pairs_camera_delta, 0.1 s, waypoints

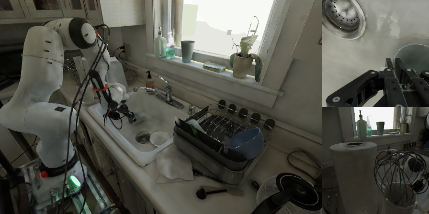R -195 93 1138, 51 65 56, -66 -11 74, 7. Camera 577, -1 -84 -54

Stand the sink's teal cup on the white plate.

position x=-1 y=-8 z=-23 rotation rx=-2.1 ry=+0.6 rz=-0.2 grip=-7
